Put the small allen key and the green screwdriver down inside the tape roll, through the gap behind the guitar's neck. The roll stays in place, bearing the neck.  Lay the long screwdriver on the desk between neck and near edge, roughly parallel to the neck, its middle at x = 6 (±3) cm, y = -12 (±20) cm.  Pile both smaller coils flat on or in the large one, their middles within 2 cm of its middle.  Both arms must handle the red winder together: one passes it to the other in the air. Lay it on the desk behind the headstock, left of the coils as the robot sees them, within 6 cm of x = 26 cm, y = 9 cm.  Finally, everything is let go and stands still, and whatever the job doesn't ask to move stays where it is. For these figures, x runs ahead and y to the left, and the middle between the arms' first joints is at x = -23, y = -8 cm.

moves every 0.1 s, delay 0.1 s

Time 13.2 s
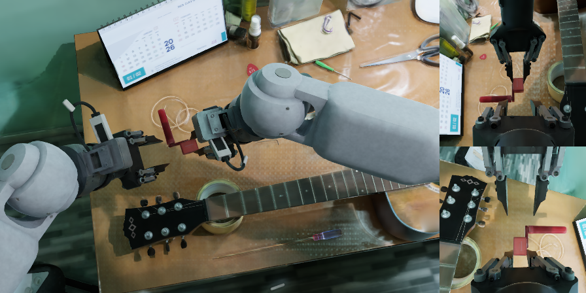C572 R482746330457590510468474591023e598673292 L470736324545581537528526408040e389680219

L499499502
L500498502
hold
hold
hold
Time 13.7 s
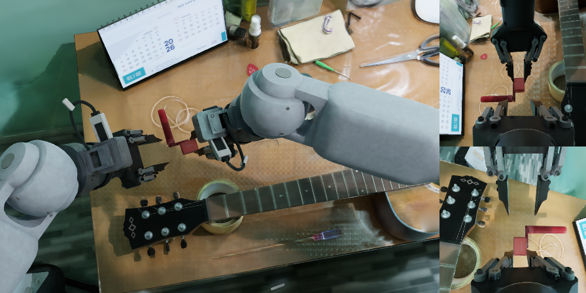C572 R482746330457590510468474591023e598673292 L470736324545581537528527408040e390680219

hold
L514513507
L528525514500499500500
L526526511
L514519508
L503509506500499500460
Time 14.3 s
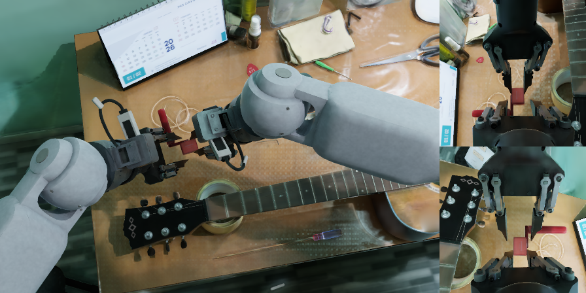C572 R482746330457590510468474591023e598673292 L478743328545581537528526408040e395686224

L502503502500500499460
L500500501500500500472
L500500500500500500476
L500500500500500500476
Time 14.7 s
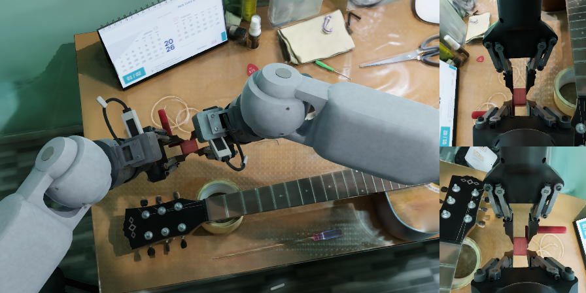C572 R482746330457590510468474591023e598673292 L479746330545581537529526408024e396687225

L500500500500500500476
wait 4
R499500500500499500517
R499500500500500500517
R500500500500500500514
R499500500500500500505
hold
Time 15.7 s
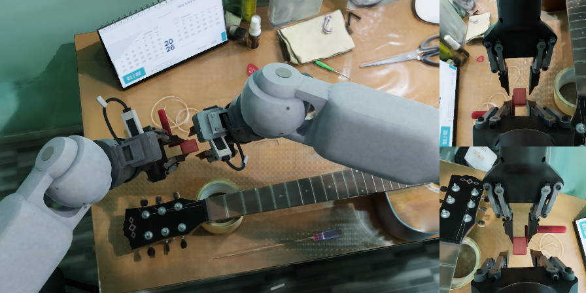C572 R482746330457590510468474591037e598673292 L479746330545581537529526408024e396687225

hold
hold
R509492505498501502487
R517484510496501505487
